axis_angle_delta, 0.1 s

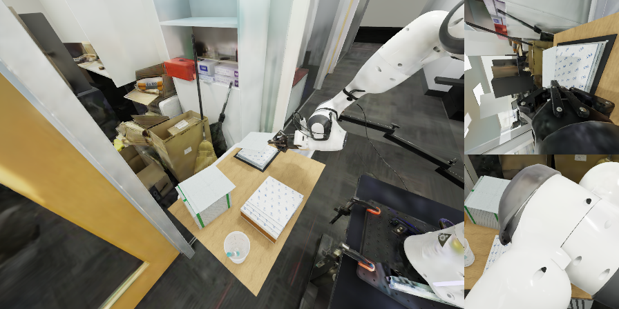R 631 -251 174, 90 -2 -43, -43 1 -90, 4. Camera 389 406 753, 44 -56 -70, -81 -58 -5

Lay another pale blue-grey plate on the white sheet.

position: -0.2 -1.1 -3.2; rotation: -0.08 -0.30 -0.95 2.1; gripper: 0.0
